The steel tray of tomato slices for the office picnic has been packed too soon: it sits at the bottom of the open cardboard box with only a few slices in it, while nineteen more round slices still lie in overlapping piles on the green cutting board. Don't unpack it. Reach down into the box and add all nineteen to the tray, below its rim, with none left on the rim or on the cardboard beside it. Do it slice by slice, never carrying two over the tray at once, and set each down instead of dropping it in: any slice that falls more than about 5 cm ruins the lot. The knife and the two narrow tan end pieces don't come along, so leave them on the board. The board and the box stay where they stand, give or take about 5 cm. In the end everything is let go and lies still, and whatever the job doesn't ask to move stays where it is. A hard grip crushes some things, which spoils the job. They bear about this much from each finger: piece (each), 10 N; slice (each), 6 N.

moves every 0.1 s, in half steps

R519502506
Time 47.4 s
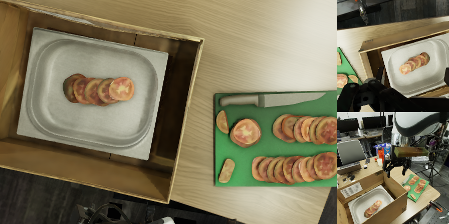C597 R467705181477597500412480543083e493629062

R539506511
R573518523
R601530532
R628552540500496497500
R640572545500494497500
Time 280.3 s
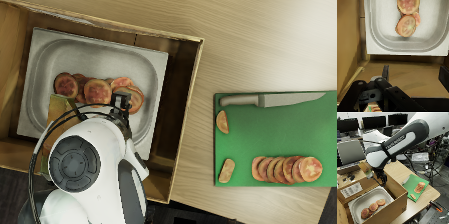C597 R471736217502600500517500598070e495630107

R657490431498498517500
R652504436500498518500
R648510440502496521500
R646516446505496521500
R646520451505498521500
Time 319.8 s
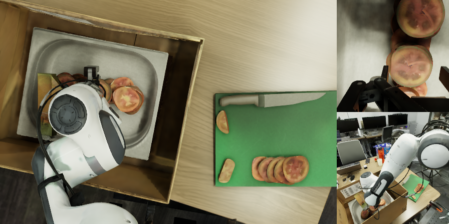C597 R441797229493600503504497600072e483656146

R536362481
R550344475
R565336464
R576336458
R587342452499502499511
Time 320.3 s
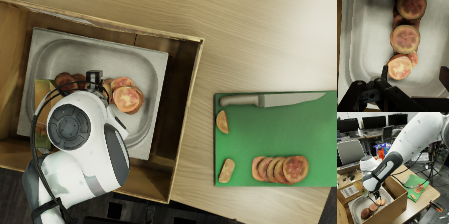C597 R450767226493600503504498600073e490641130

R594350450499502499511
R605362447499500499509
R612370445
R626386441
R636398439
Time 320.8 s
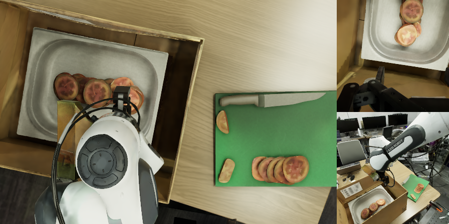C597 R467744219494600502504498600083e495630110

R650430436500502500494
R657458434500502500494
R659492431500502500495
R659516431
R657536434
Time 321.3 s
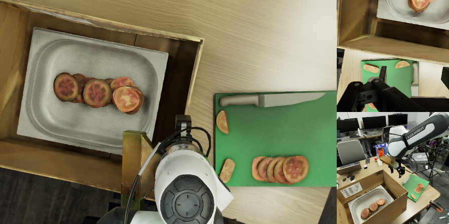C597 R499737205494600501504499600076e499627094

R654546440
R650558447
R649566454
R646574457506498500500
R645582459
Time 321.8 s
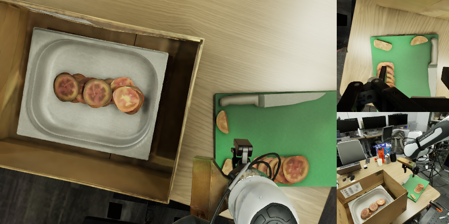C597 R526748192492600501504500600076e503627091

R644594463503496503500
R640606467500494508500
R637618473498492514500
R636628477498490517500
R632640485495490517500
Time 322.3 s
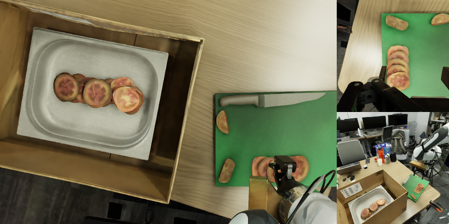C597 R547766181481598500500500600076e510629101

R628648492495488517500
R616650500496490513500
R604650505495492509500
R584638508496494504500
R567624515
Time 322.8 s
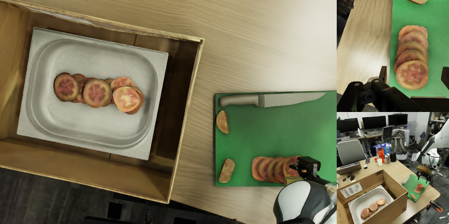C597 R561789175471596497495502600076e521639121

R551600521
R539582522
R532554524
R529534521
R528522520
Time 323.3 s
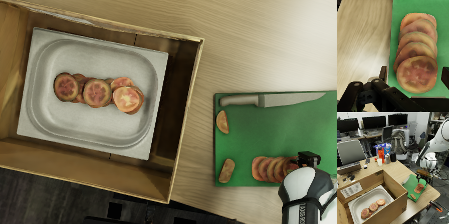C597 R564799176471595496494503600076e526645129

R526516518
R526516516
R526516516
R522516512
R516514509
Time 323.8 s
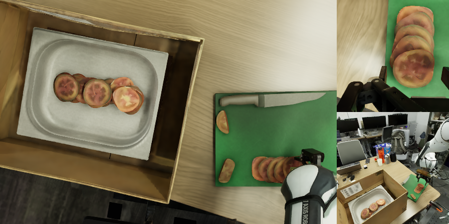C597 R566800178472596497495502600076e527647130

R507510504
R503504503
hold
R499496499
R499494499
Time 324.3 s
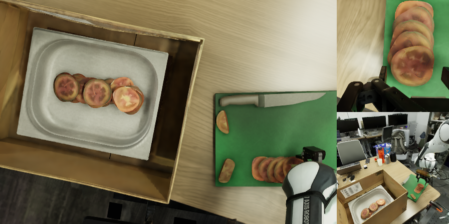C597 R567802178472596497494502600076e528648131

R497494497
R497494497
R497494497
R497494497
R497494497
R497494497
R497494497
R497496497
R497496497
R497498494
R497498494
R497500494
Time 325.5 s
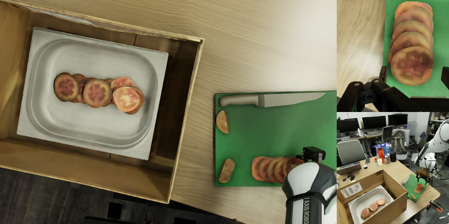C597 R567801178472596497494502600076e528648131

hold
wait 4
R501506501501500501500
R500512500
R500518500503502506500
R499524501503502506500
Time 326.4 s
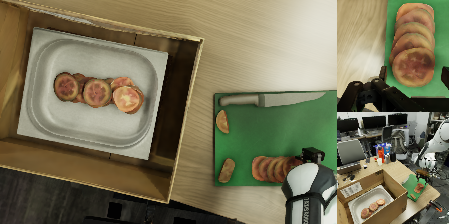C597 R567801177472596497494502600076e528648131

R500526503505502507500
R500532506505502507500
R500536508503502506500
R502538510
R504538514
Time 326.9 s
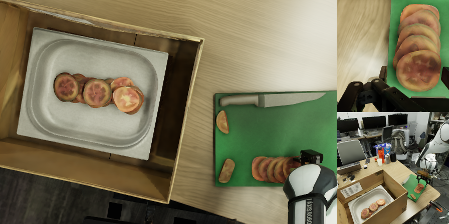C597 R566804176470595497494502600076e530649131

R507538517
R508540518
R509534517
R509530517
R511524518
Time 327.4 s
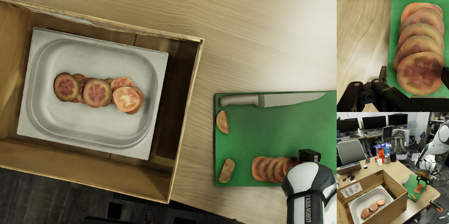C597 R565806176470595496494502600076e530650132

R511522518
R511520518
R509520514
R506516508
R503510506
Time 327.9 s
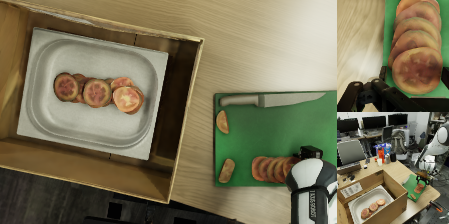C597 R567809178469595498495500600076e532652134

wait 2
R499494499
R499494499
R497494497
R497494497
R498494496
R497494497
R497494497
R497494497
R498494496
R498496496
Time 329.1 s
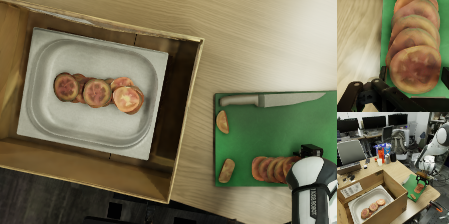C597 R567809179469595499495500600076e532653134

R497496494
R497498494
R498498496
hold
hold
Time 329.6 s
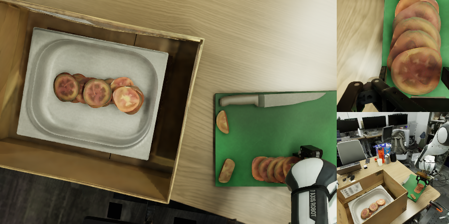C597 R566809178469595499495500600076e532652134

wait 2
R503502500500500500493
R503502500500500500493
R503500500500500500494
R500498500
R500482500
R500468500
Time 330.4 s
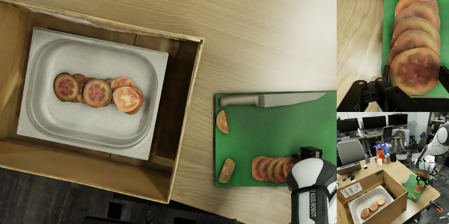C597 R567808178469595499495500600069e532652133

R500454500
R498446496
R495456493
R492470490
R491484489494500503500
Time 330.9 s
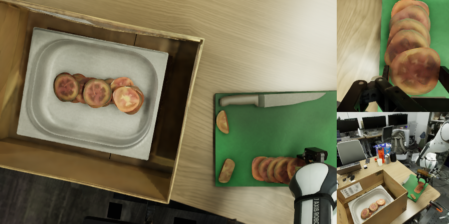C597 R568802179470595502496497600069e530648130

R491492489493500502500
R491496489493500502500
R493496493
R496496499
R497496500
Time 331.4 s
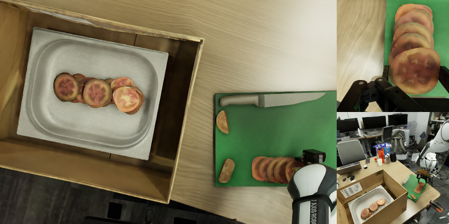C597 R567801178469595499496500600069e530648130

hold
hold
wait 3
R499480501
R497458503
R489422506
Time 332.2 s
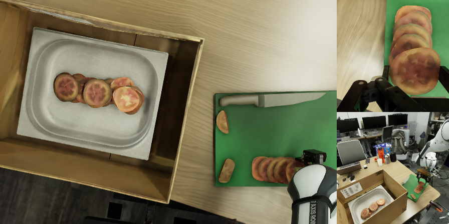C597 R567799178469595498495500600069e528646128

R479392508
R458362513
R440344519503502497500
R416342524501502496500
R399348528501504493500
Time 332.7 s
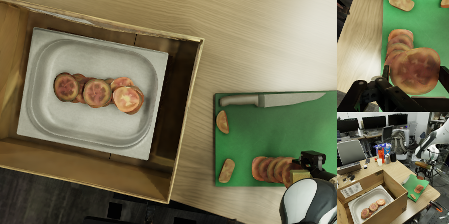C597 R559775182470595498496501600069e519635115

R384362533501504493500
R376374536502504491500
R366388541501506490500
R362398545502506489500
R357410548501506487500
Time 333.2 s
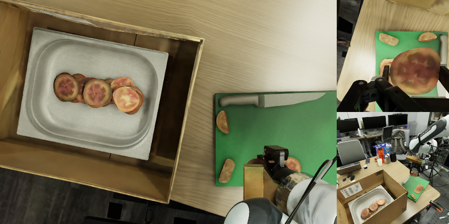C597 R535752190475597498499502600069e507628098

R355420550502506486500
R354432554501508484500
R351440557501508484500
R349450560499510483500
R348454564499510483500
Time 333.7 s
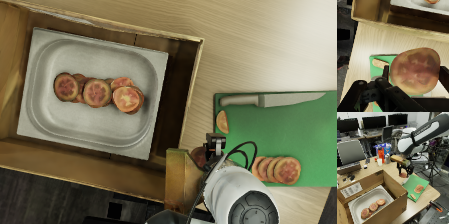C597 R506740199485599499504502600069e500626091

R345462570499510483500
R342468576501508484500
R341478580501508484500
R337490585499508486500
R336516589498508487500
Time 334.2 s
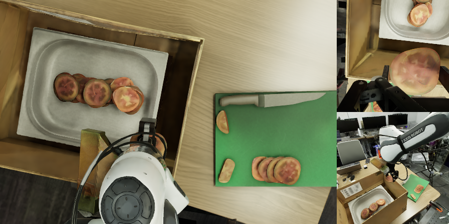C597 R477733207498600501510499599069e496627095

R333538592497508489500
R338570590495508490500
R342592589495508490500
R351616584495508493500
R357632581496506496500
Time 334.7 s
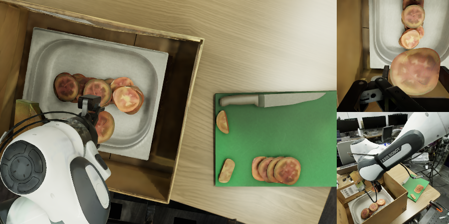C597 R452744217509600501515498599069e490633115

R365646578497506497500
R371654577
R379664574501504501500
R386672570501504501500
R404670562
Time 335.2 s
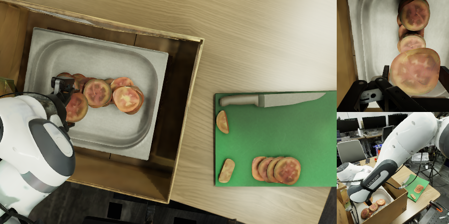C597 R435767223514599499517498598069e483645135

R415668555
R432650549500502506500
R444634544502502507500
R455606538502500507500
R462584533503500508500
